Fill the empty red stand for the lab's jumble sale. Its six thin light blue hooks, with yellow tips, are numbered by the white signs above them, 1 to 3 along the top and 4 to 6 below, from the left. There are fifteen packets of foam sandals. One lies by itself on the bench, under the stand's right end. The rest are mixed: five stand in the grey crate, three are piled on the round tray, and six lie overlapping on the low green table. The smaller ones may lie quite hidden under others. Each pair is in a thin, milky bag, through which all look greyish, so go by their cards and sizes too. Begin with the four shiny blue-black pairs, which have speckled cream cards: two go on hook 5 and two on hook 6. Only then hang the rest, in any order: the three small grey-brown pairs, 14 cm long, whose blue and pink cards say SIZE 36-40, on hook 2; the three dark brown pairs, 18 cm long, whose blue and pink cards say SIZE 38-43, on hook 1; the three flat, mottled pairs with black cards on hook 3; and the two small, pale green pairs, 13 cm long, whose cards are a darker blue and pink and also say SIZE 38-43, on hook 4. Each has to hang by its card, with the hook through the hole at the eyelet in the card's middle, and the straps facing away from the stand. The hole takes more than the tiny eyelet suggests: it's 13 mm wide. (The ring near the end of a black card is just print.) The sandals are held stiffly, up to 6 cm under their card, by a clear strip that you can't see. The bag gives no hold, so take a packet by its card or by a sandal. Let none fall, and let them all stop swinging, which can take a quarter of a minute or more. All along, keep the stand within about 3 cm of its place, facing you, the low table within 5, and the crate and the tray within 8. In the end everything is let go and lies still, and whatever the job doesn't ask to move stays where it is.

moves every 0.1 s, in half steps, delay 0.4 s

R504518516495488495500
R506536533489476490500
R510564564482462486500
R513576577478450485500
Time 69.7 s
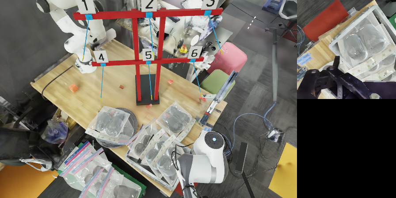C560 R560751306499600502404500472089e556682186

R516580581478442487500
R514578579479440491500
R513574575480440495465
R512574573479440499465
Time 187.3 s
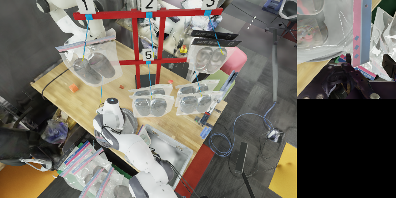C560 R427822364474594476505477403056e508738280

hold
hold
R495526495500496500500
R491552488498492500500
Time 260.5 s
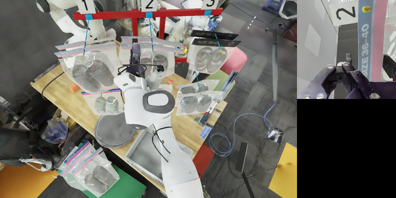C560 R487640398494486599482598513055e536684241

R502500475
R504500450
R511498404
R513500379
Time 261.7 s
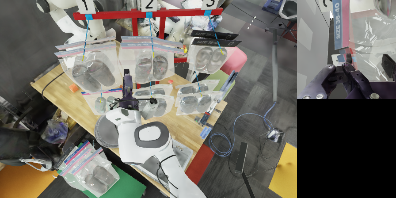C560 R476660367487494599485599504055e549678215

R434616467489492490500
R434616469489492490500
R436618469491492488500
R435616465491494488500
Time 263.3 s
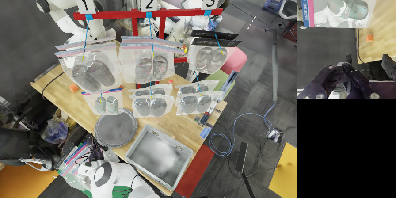C560 R424761334466530589523595477055e529681226

R457616443497488488500
R454616441498488490500
R454616439498488490500
R456614441498488490500
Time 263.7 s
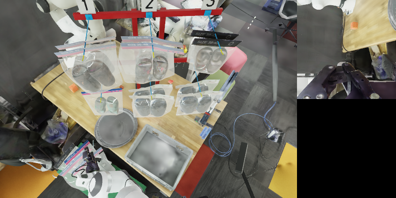C560 R414786322461536585534591477055e518686231

R459606442496488493500
R462598446497490497500
R466588453497494497500
R463584452497494497500
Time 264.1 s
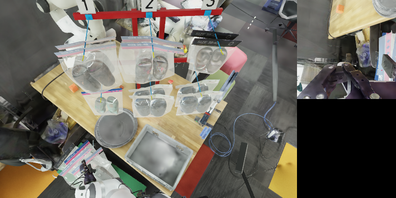C560 R407808310457541581542588478055e507693236

R460582456496498499500e454556522
R458582463494502501500e454562524
R465558501
R471532532
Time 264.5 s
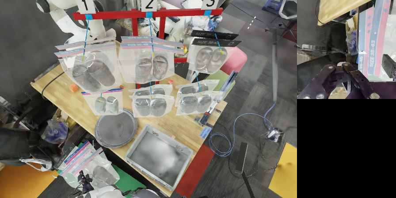C560 R398831297453545576548585479055e494704240

R484504533
R494504510
R499502494
hold
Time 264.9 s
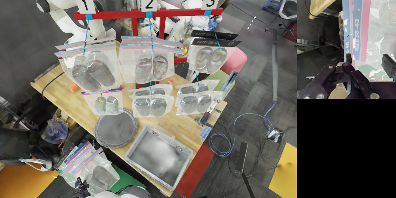C560 R391843296453546575547585477055e487714243

hold
hold
hold
hold
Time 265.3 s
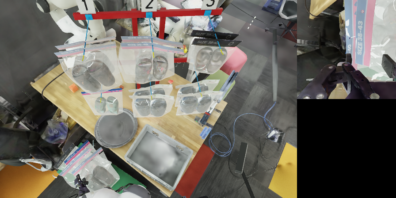C560 R391843297453547575547585476055e487715245

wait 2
R488516519500498498500
R476532537
R463550559500496498500
R458552564500494498500
R463536550
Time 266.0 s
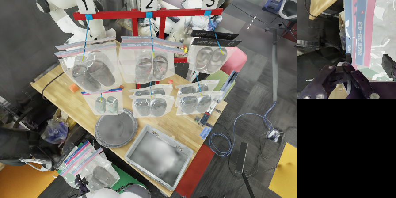C560 R390843298453547575547585476055e486718246

R472522536
R479512522
R482514517
R490510511
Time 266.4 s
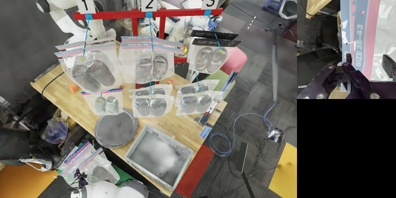C560 R384853310452548574549584477055e483727251

R497502503
hold
hold
hold
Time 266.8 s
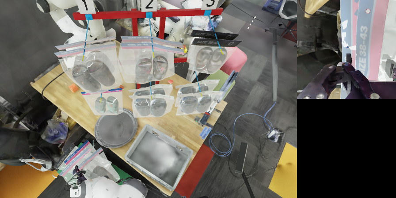C560 R381856314452548574549584477055e482733253

R501500498500500500460
R500498500500500500460
R500498500500500500460
R500498500500500500460
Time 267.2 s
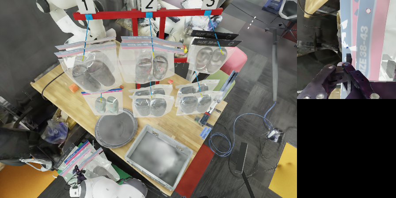C560 R380856314452548574549584477055e482733253

R500500500500500500460
R500500500500500500460
hold
hold
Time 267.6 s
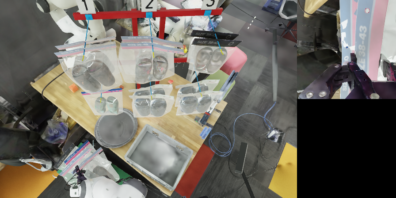C560 R381856313452548574549584477041e482733253

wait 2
R501482498
R503464497
R508438492
R512426491
R512428491
R510434491
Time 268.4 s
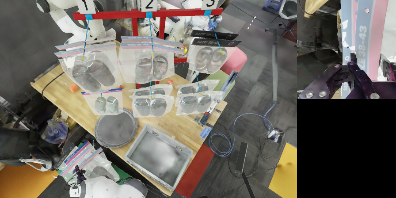C560 R380852313452548574549584477041e483730252

R509454494
R507466496
R504486499
hold
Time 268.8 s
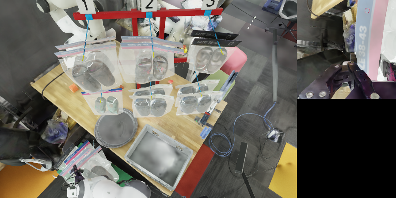C560 R382837311452548574549584477041e487720250

hold
hold
hold
hold
